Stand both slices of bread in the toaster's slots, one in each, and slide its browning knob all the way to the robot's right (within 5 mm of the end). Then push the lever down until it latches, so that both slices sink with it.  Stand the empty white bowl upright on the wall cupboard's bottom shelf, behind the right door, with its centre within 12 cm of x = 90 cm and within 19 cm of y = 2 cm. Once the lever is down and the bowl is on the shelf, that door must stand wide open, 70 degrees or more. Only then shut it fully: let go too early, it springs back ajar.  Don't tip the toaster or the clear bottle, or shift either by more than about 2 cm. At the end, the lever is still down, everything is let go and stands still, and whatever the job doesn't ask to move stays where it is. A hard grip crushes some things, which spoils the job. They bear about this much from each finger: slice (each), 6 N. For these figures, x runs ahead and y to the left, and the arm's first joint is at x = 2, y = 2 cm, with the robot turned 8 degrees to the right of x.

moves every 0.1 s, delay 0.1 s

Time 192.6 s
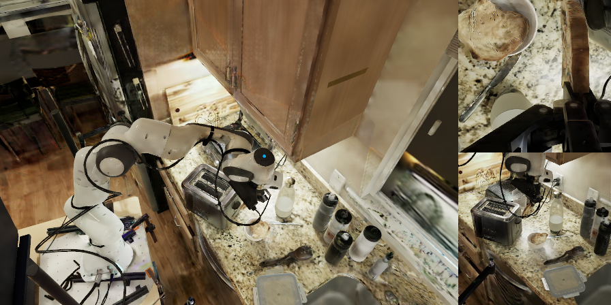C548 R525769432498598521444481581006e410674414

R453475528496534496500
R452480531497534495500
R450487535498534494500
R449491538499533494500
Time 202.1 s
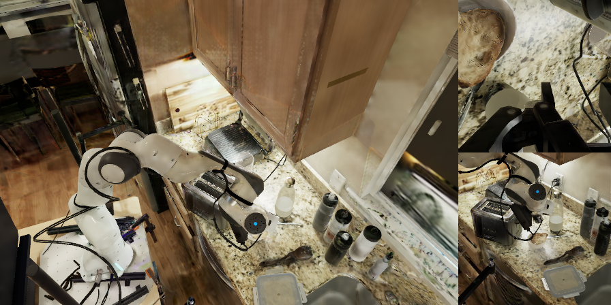C548 R526782422504577564459443571042e419679408

R555557469515468497500
R552554471515469497500
R541542478511476498500
R543530483509478496500
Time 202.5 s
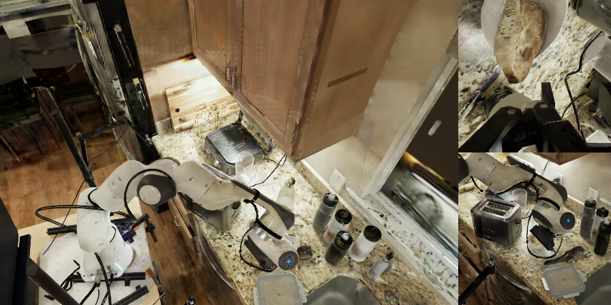C548 R537797412486566574441434547042e443702400

R538517489508480495500
R527509495505485496500
R520504497502490496500
R513501499500494497500
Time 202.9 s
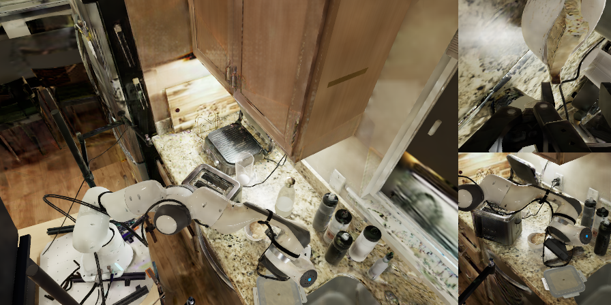C548 R544804408477560577433433532042e453723389

R507499501500496499500
R504500500
R503501498
R503502497
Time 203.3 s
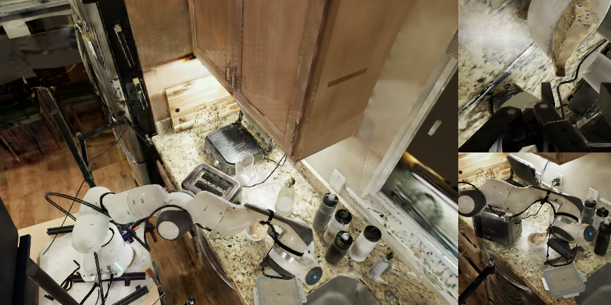C548 R546804408475560576430435529042e454728386

R502501497
R502499499
R501498501
R500498502
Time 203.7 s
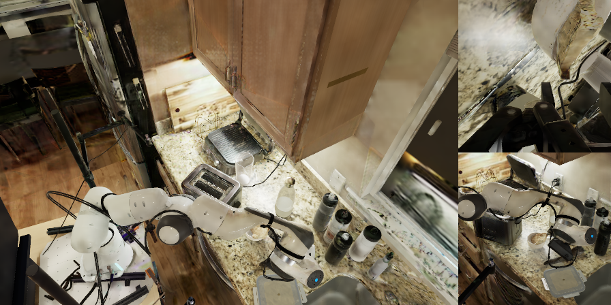C548 R547804407474560576430434528042e454731384

R500499502
hold
hold
hold
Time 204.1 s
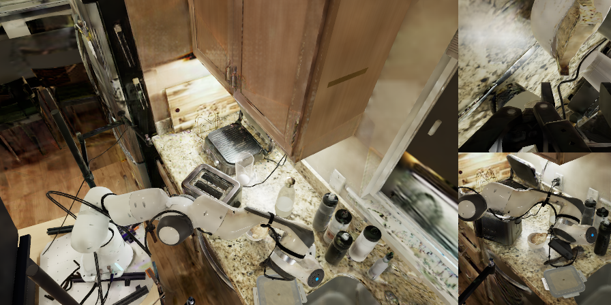C548 R547804407474560576430434528042e454731384

R495505507498504497500
R492507509498505496500
R486511518496510492500
R485507516497509492500
R482504516498507493500
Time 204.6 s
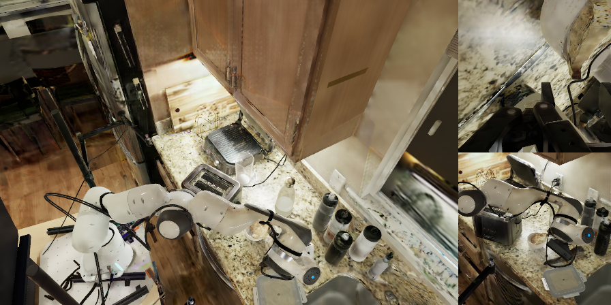C548 R548808410479562575430436533042e454727389

R481503515499506494500
R485504511500505495500
R487505509501504496500
R490505508501503496500
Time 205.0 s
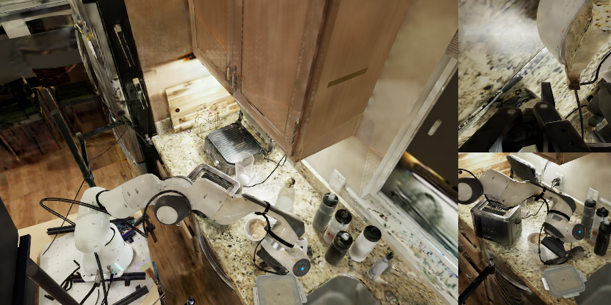C548 R545810416483565575430439538042e452718396

R492506507501502496500
R494503505501502496500
R495502505501502496500
R496502506501502496500
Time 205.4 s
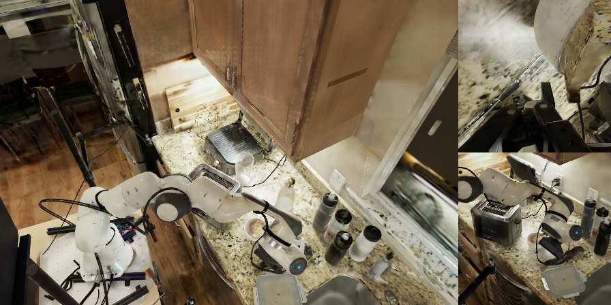C548 R543813418484564575431439538042e451717398

R496501506501502496500
R496502507501502496500
R496503508501502496500
R496503507501502496500
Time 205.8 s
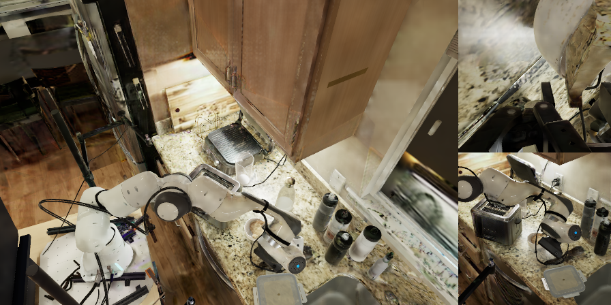C548 R543814419484564575431439538042e451717399

R496502505501501496500
R496500503501501495500
R497499501501501495500
R497499500501502496500
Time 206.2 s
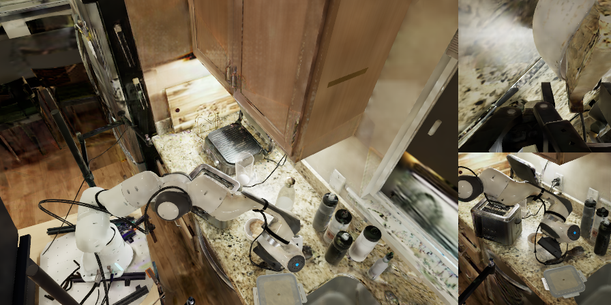C548 R543815421484564575431439538042e451717400

R497498500501502496500
R498498501501502496500
R496498501501502497500
R494500500
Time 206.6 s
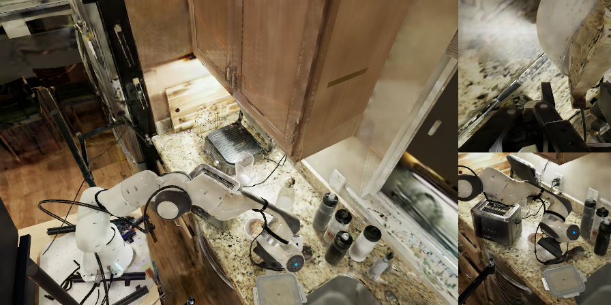C548 R544814421486565575429441538042e451716400

R493502499
R494504498
R497504498
R499503499
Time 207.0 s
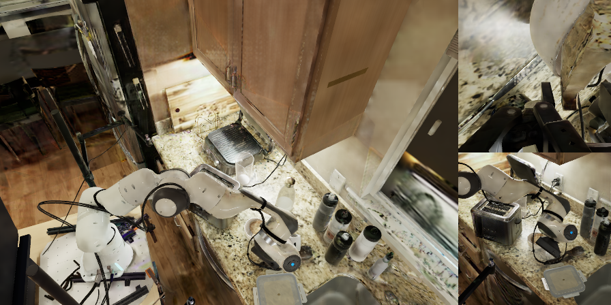C548 R542814421488564576429441539042e450714401

hold
R502500500
R502499500
R502499500
R502499500
R502500500
R502500499
R502500499
R502500499
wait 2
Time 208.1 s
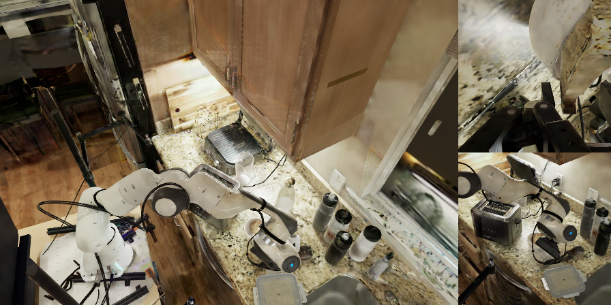C548 R542814421488564576429441539042e450714401

hold
R501502499
R500502499
R500502499500500501469
R500502499500500501469
R500502499500500501471
R500502500500499501481
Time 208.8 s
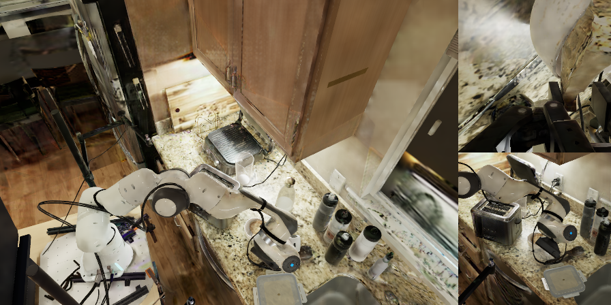C548 R542814421488564576429441539025e450714401

R500502500500499501490
hold
hold
R498500500
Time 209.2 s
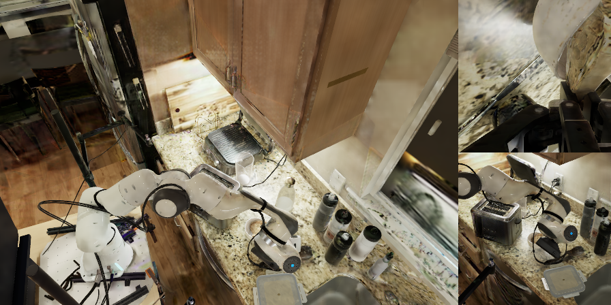C548 R543814421488564576429441539011e450714400

R498500500
R498500500
R498500500
hold
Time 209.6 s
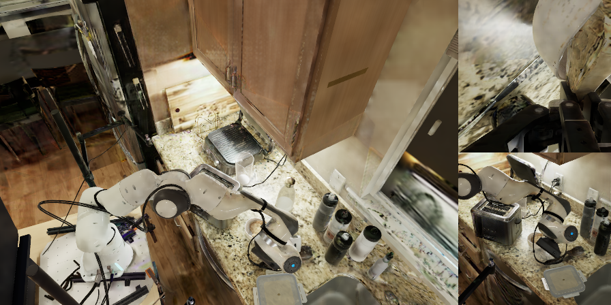C548 R543814421487564576429441538011e450715400

hold
R500493496
R501486493
R502477489
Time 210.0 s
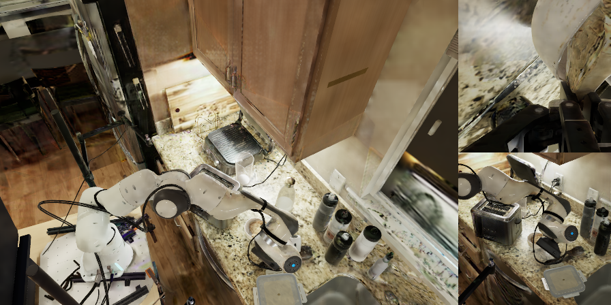C548 R542814421487564576429441538011e450715400

R502468487
R501457484500501499500
R501448481
R493440485497505500500
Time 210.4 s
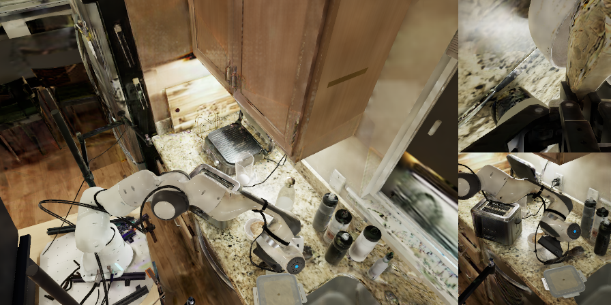C548 R544808417486565575429441538011e449712398

R486437490494509501500
R471434500490515501500
R458433509486520501500
R448432517484524501500
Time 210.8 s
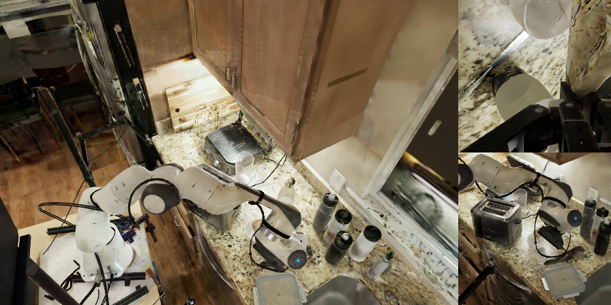C548 R544794412490569572432442545011e445704398

R439432521484525501500
R433435522485526501500
R429441520487526501500
R428451521488527500500
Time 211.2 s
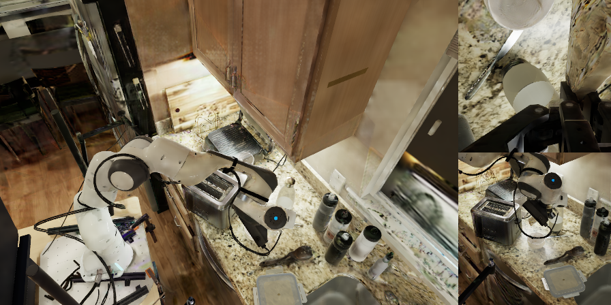C548 R535772416505585552449457574011e420678404

R428459524489527499500
R428470528490526498500
R429478533491526496500
R430487536491526495500
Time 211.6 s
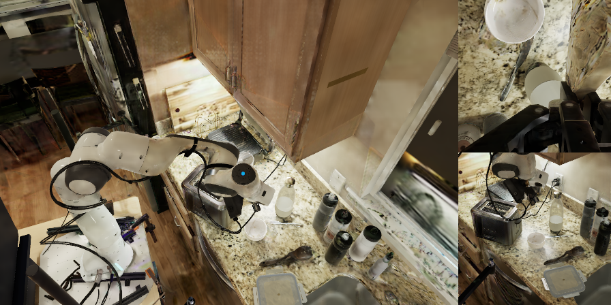C548 R522757421518593531473475593011e395665394

R432494537490526494500
R434501536488526493500
R437506534487527493500
R440510533486527493500
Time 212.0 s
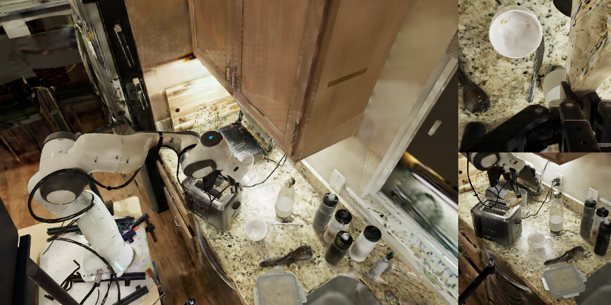C548 R507753433529595509500491600011e380663386

R441512530485527493500
R442512527484527494500
R444510525483528494500
R446508524483528495500
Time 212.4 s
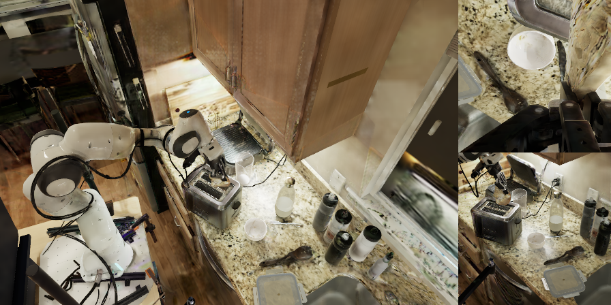C548 R495754444535593487525504597011e374662390

R450507525482528495500
R468507518488519497500
R483509510493511500500
R494510501496504502500
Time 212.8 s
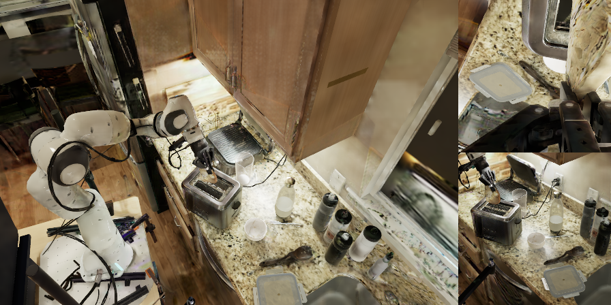C548 R479754453535586462552516584011e374662396

R497509495497502503500
R495507495498500503500
R493507496498500503500
R493506497499499503500
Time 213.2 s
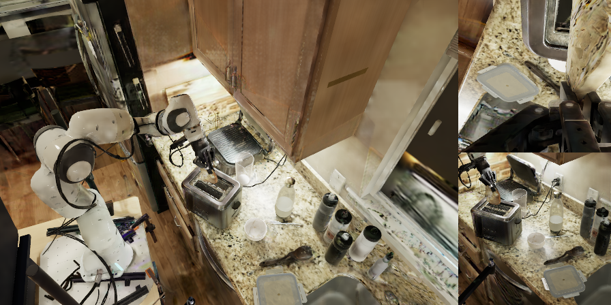C548 R480754453533585459555518581011e377662399

R494505498
R494504499
R494503500
R495503500
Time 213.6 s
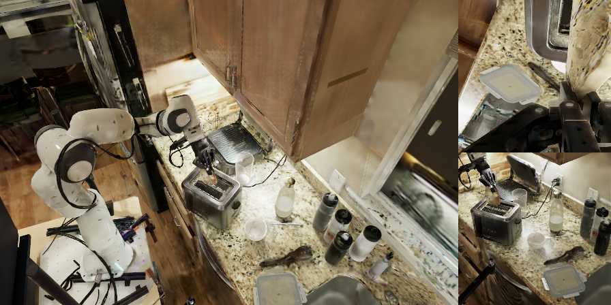C548 R479755453532585458555519581011e377662399

R495502500
R497501499
R498500499
hold
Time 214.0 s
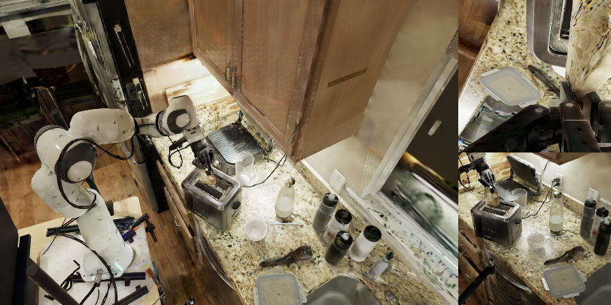C548 R478756453531585458554520582011e377662399

hold
hold
hold
hold
hold
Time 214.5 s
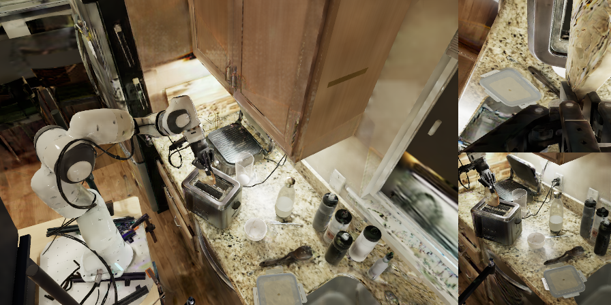C548 R478756453531585458554520582011e377662398

hold
hold
hold
hold
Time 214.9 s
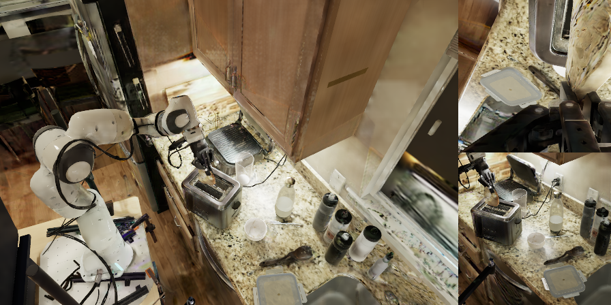C548 R478756452531585458554520582011e377662398

hold
R501512501
R501523501
R501534500
R502542500
R505546500
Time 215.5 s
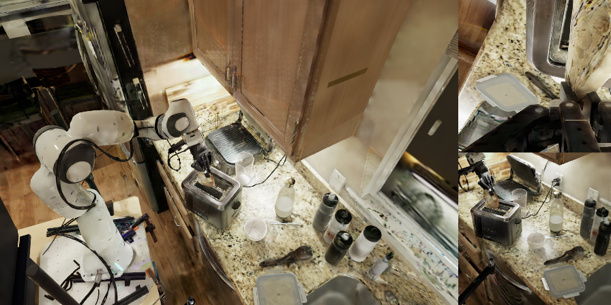C548 R477761453531586460552520583011e377662398

R507544500499502498500
R509535500498502497500
R509530500499502497500
R510525500499502497500
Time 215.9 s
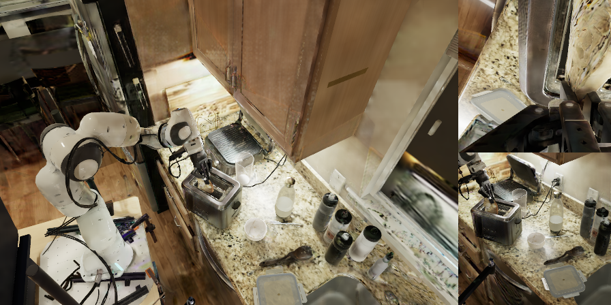C548 R476772453530586460552521583011e381663401

R510522500499502497500
R510519499499502497500
R510515499499502497500
R509513499499502497500
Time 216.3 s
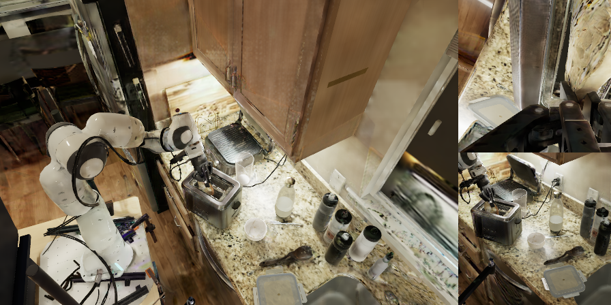C548 R476779453530586460552521583011e384663403

R509512499499502497500
R509513500499502497500
R509514500499502497500
R509514499499502497500
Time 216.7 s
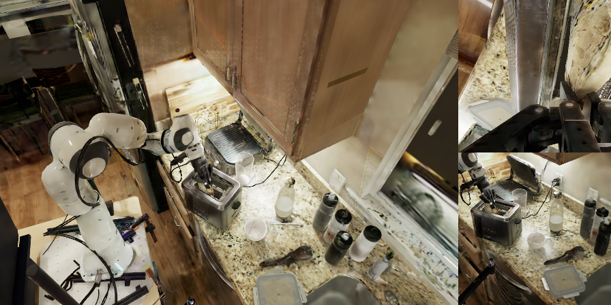C548 R476781453530586459552521583011e385664404

R509511499499501497500
R509508499499501497500
R509506499500501497500
R509505499500502497500
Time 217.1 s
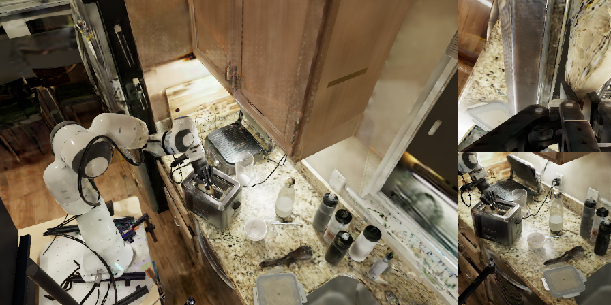C548 R476783453530586459552521583011e387664404

R509504499499502497500
R508504499499502497500
R507504500499501497500
R505503502
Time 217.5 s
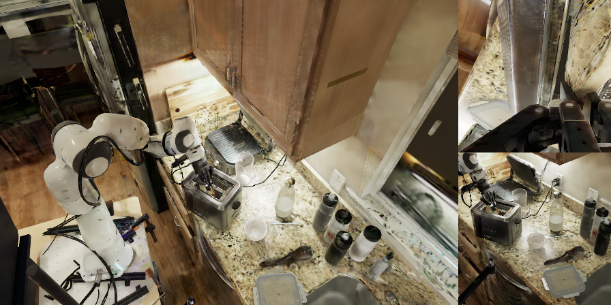C548 R477784452531586459553521582011e387664405

R503502503
R502500504
R502499504
R502498503
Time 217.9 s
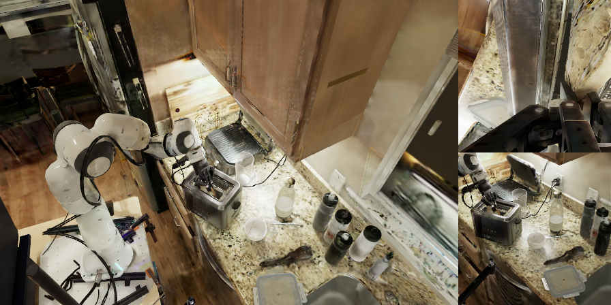C548 R478785452532585458554520582011e388664405

R501498503
R501498503
R501499502
R500499502
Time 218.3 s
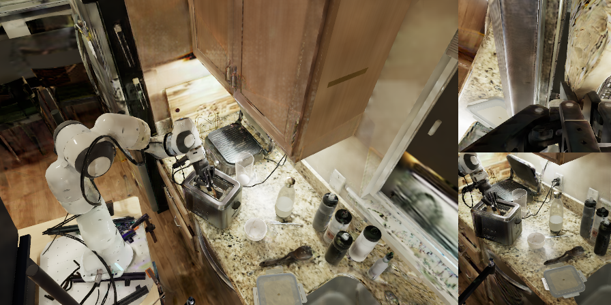C548 R478785452532585458554520582011e388664405

hold
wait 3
R499500500500500501509
R499500500500500501509
R499500500500500501507
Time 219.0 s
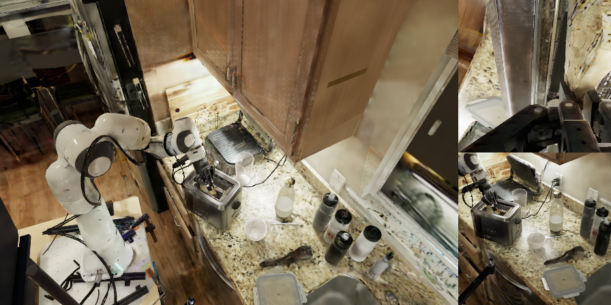C548 R478784453532585458554520582016e388664405

R498501497
R498502495
R498501495
R498501495
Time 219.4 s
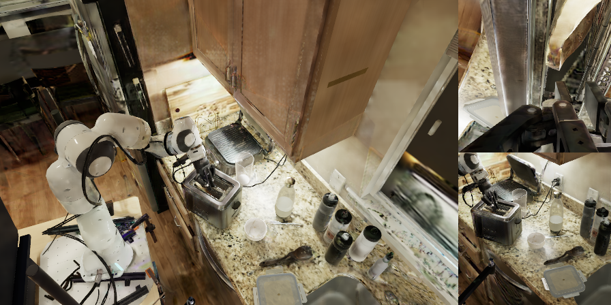C548 R478784454532585459553519582019e389665406

R498500495
R498500496
R498500496
R496482499
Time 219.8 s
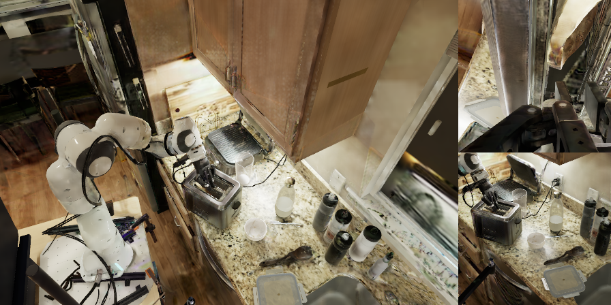C548 R479784454532585459554520582019e388665405

R494463503
R504455499507500503500
R513453494513500505500
R528465481522501509500
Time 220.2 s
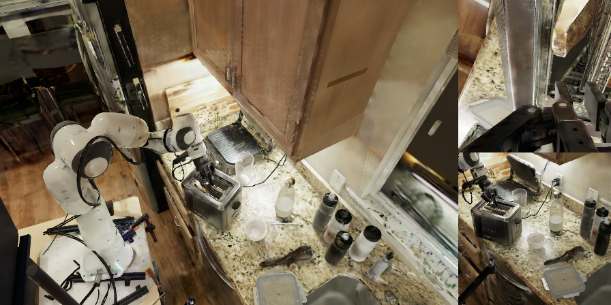C548 R478778454529587461554519582019e386664403

R542477471529501512500
R551488466533501514480
R554493464534502514480
R554495467534502514482
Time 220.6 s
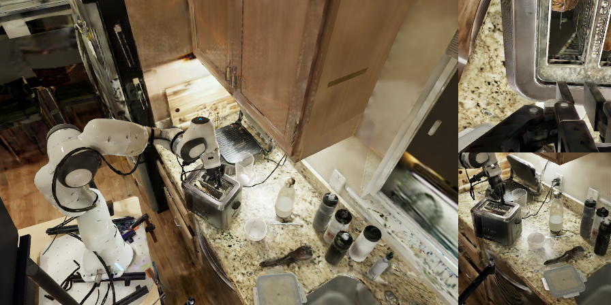C548 R487772447516597483555505583017e383663397

R555495472534501513492
R555501478531501513500
R552507481528501513500
R543520492523500512500
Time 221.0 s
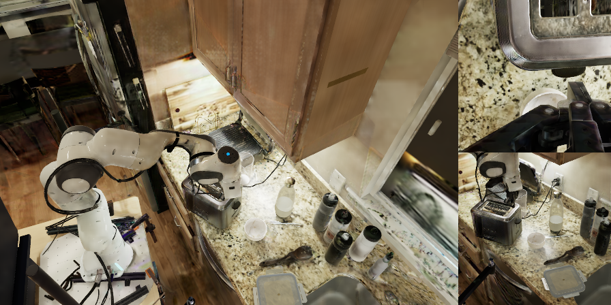C548 R502770433501597525560480577000e391664395

R535530501519499510500
R523542512513499508500
R514550518510499507500
R505547520506499505500
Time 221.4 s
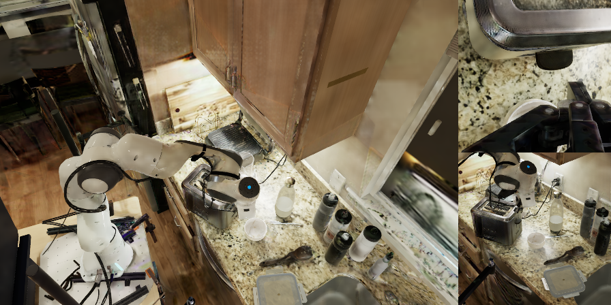C548 R510778432493589545563469571000e405668398

R501541520503499504500
R499532518
R498527518
R500517513
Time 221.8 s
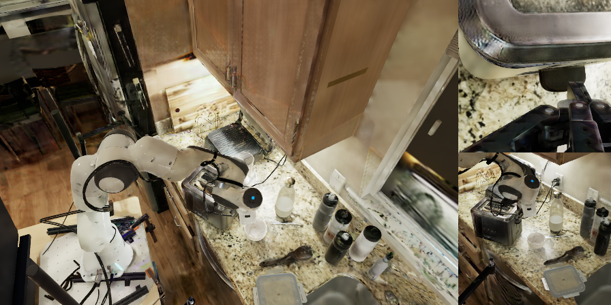C548 R508791437488586549564469570000e413672401

R501511507
R502506503
R502503501
R502503501
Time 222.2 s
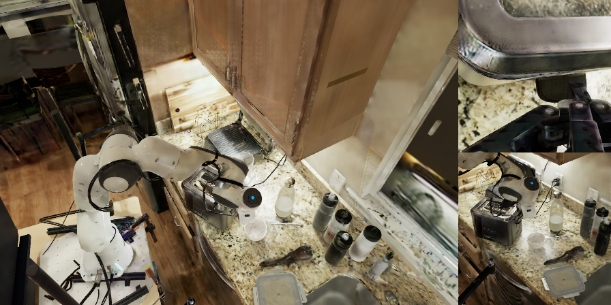C548 R508794440488586550564469570000e414673402

R502503501
R501503501
R500503501
R499502501
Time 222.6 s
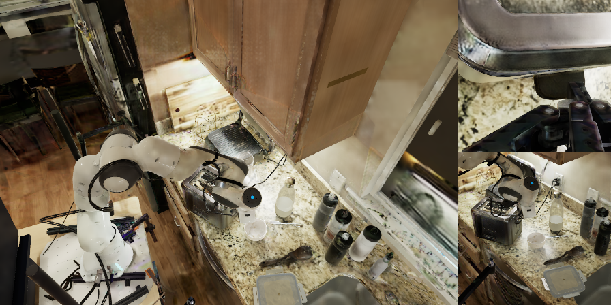C548 R509794440489586549564468570000e414673402

hold
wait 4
R500509499
R500519499
R500528500
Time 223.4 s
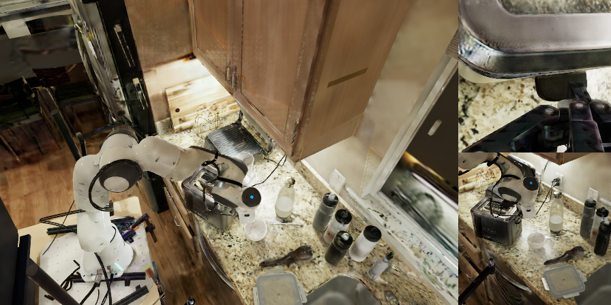C548 R509795440489587549564469570000e415674402

R500533501
R500535501
R500536501
R500535500
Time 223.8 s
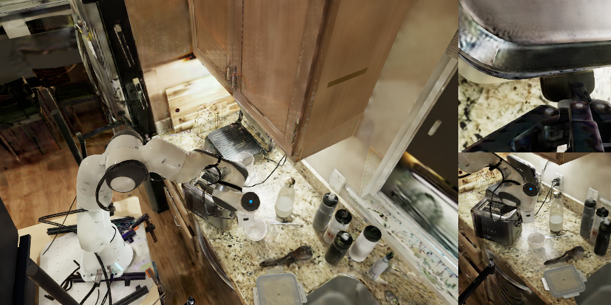C548 R509803440489587548565469570000e418676404

R500531500
R500528500
R500525500
R500525500
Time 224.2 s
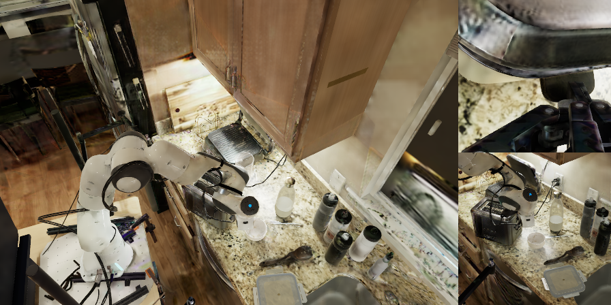C548 R509809440490587549565469569000e421678405

R500524500
R500523500
R500523500
R500523500
